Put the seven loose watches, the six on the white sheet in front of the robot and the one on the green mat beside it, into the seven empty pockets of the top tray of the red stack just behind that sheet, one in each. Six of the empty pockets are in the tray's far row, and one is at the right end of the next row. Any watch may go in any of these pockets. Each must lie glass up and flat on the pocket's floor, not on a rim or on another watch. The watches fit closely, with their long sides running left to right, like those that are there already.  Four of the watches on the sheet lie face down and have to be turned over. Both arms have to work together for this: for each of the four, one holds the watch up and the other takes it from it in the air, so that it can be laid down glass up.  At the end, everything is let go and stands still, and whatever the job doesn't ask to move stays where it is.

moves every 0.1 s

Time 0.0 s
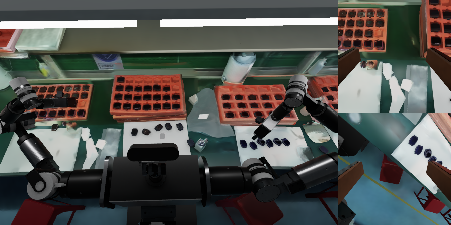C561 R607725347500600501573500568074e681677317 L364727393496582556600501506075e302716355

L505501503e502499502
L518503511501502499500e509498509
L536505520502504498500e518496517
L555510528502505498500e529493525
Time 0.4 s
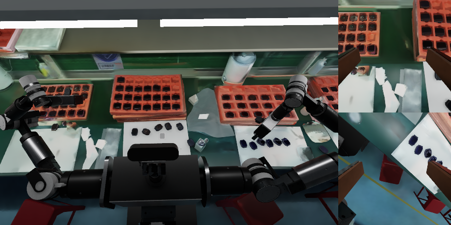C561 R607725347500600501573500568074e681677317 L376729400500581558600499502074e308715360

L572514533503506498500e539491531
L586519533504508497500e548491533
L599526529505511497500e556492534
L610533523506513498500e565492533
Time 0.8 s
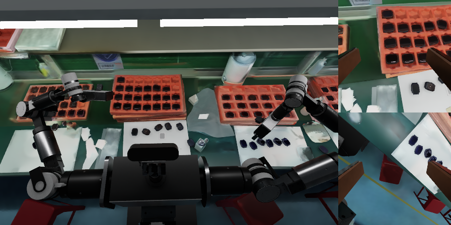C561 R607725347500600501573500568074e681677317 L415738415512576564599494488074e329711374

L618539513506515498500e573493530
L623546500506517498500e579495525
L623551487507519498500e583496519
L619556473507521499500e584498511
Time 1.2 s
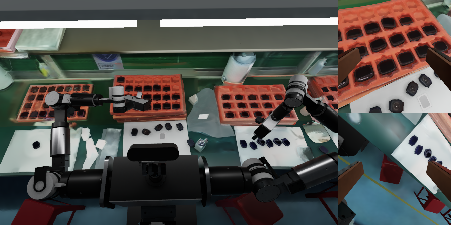C561 R607725347500600501573500568074e681677317 L468758415532568565592494461074e362709384

L612561459506523500500e584500504
L601562448504524500500e580503497
L587562440503524500500e575504491
L572560436503524501500e568505486
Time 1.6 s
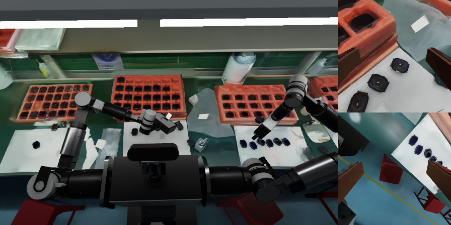C561 R607725347500600501573500568074e681677317 L511784394555564554572496431074e395710383

L557557436502522502500e561506484
L543551441501519503500e552506483
L530541450501516503500e541505484
L519530463500512502500e529504487
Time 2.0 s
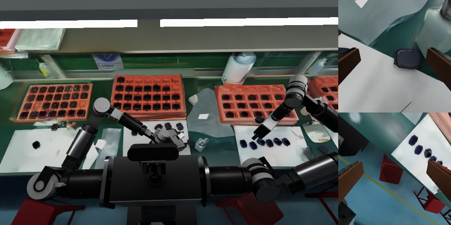C561 R607725347500600501573500568074e681677317 L528804371565566538551500414074e415712378

L510518478500507501500e516502493
L503507492e506501497
L501501498
L500500500
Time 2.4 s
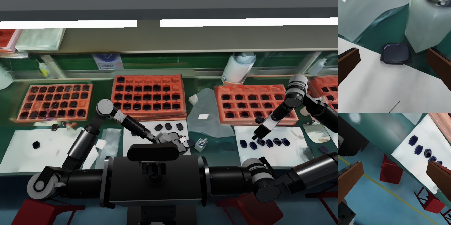C561 R607725347500600501573500568074e681677317 L530807368566566536547500412074e419713376

hold
hold
L502504500500500500486
L505507501500500500486
L504505501499500500494e493521505
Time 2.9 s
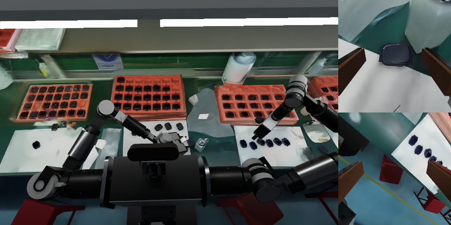C561 R607725347500600501573500568074e681677317 L531808368566566536547501412062e420715376

L503505501e490526506
L504507501
L506507501
L506507501e496522501
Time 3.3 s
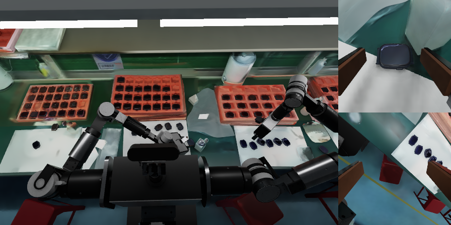C561 R607725347500600501573500568074e681677317 L533811369566566536547500412061e418722377

L503505500e492525503
L502506500
L504507501500501500500
L504509501e496521500
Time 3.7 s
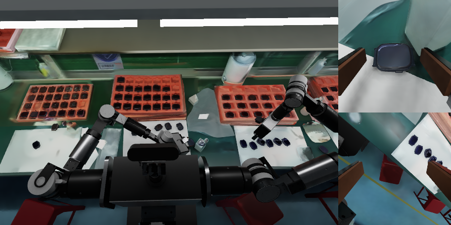C561 R607725347500600501573500568074e681677317 L534814369566566535547500412061e417729377

L502505501e493524501
L500506499
L500508500
L500506500
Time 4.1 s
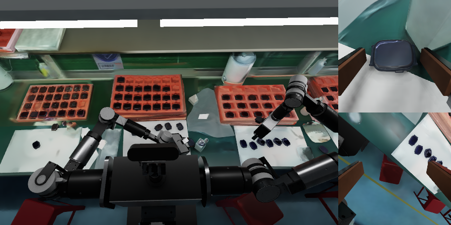C561 R607725347500600501573500568074e681677317 L535816369566566535547500412061e415736377

L500504500e493519499
L500505500e492523499
L500504499
hold
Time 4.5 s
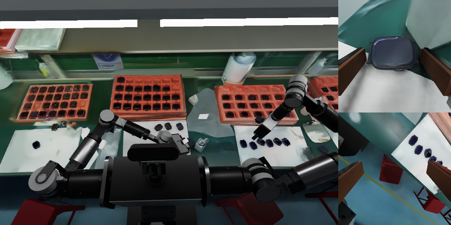C561 R607725347500600501573500568074e681677317 L535818369566566535547500412061e413741377

hold
hold
L500500500500500500480
L500500500500500500480
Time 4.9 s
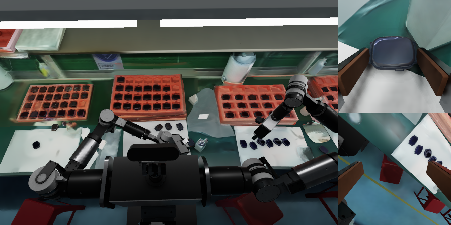C561 R607725347500600501573500568074e681677317 L535818369566566535547500412052e413741377

L500500500500500500490
L500500500500500500490
L500500500500500500490
R498502501 L499496500
R496503502 L498493500
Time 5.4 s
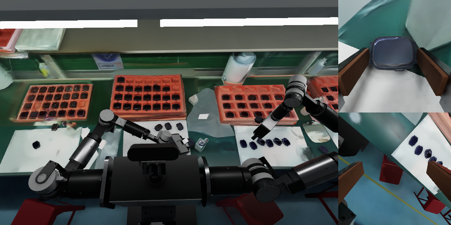C561 R607726348500600501573500568074e680676318 L535817369566566535547500412052e412741377

R491508505500500500480 L493483503
R486513508500500500480 L489475506e483494508
R480519512500500500491 L481466513500499500490e475489512
R475524515e484484519 L474461518499497500490
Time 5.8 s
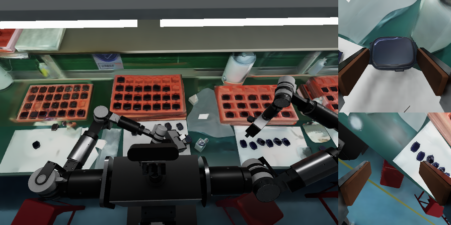C561 R599732352499600502573500568056e677673324 L528805373566567535548499412052e405735381

R471528518501501500500e481482521 L468458527499494500490
R468530520502502501500 L464458532499492501490
R466533520503502502500 L462461536499489501490
R465534520504503503500 L462463538499488501490
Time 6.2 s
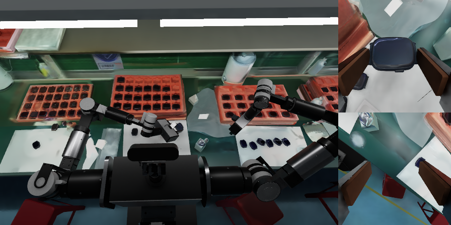C561 R584745361495600506576499566055e668668335 L512788386559568543560499420052e391723385

R465533520505503503500 L461467540498487501490
R465533520506503503500e473488527 L461470543498485501490
R465534521506503504500e470488527 L461474545498484501490
R466534521506504504500 L461476546498484501490
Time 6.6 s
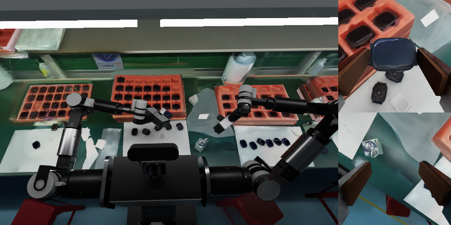C561 R568760370489598516579498561055e656664347 L494776404547571553576498435052e379714386

R466534520506504504500 L461479548497484501490
R466534520507504504500 L461482549497484502490
R466534520507504504500 L461486550498483502490
R465535520506503504500 L462489551498483501490
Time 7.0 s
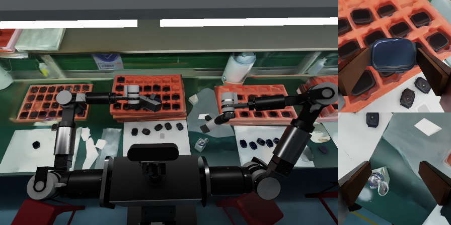C561 R552774379484595528584498555055e639664361 L477769425531574559590497456052e370709385

R465535520506503504500e448501532 L463492552497484501490
R466535520507504504500e445503530 L463495553497484502490
R467535520507503503500 L464499554498484502490
R466535519506503503500 L465502554498485501490
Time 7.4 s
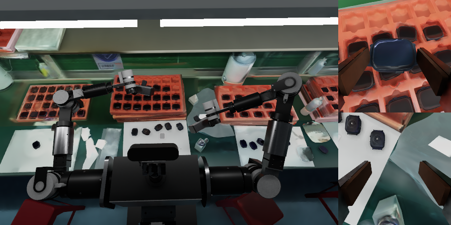C561 R537789389480590539587498549055e617669374 L460768448515577562598498479052e368708385

R466536519505503503500 L467507553498487501490
R466536519504502503500 L468512553498488501490
R470533517504502503500 L473517549498489501490
R475530514503502502500 L477520545498491501490
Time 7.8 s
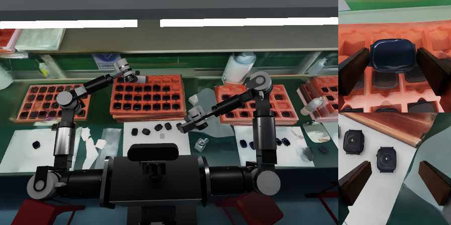C561 R524803397477586545589499546055e601682384 L447773470503579561600499496052e370712386

R481525510 L484521534499494501490
R486520508501500501500 L490522524499496501490
R493513505 L496516513
R497508502 L499509505
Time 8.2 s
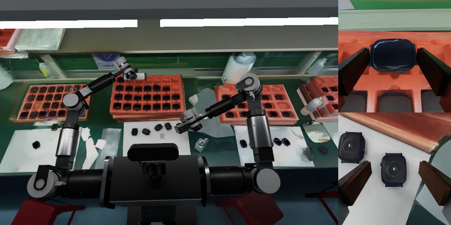C561 R519810400477585547589500545055e596690387 L443780479499580560600500501052e375717386

R499504501 L500504502
hold
hold
hold
R499504501 L500501500
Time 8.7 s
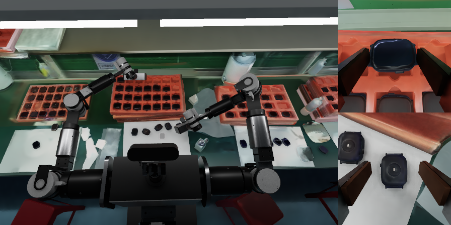C561 R519811400477585547589500545055e596691388 L443781479499580560600500501052e375717386

R498507502 L500503501
R499509502 L501504501
R499509502 L501504501
R499509501 L501504501
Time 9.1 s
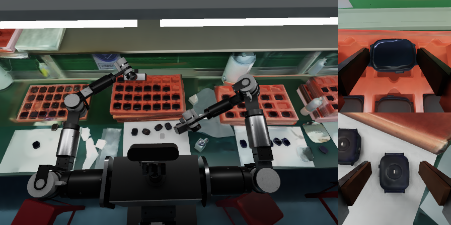C561 R518814401477585547589500545055e594694389 L443783480499580560600500501052e376718386

R499509500 L500504501
R499510500 L500505501
R500508500 L500505501
R500505500 L500504500
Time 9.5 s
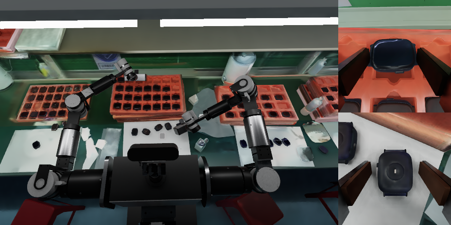C561 R518818401476585547589500545055e594697389 L443784480499580560600500501052e376719386

R500502500 L500504500
L500504500
L500503500
L500502500
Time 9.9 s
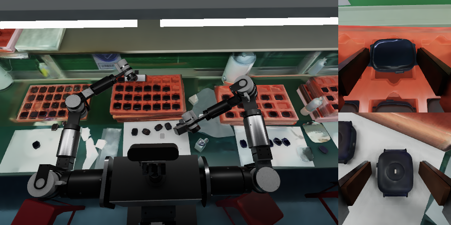C561 R518818401477585547589500545055e594698390 L443786480499580560600500501052e376720386

hold
hold
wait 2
R500500500500501500475 L500500500500500499514
R500500500500501500475 L500500500500500499510
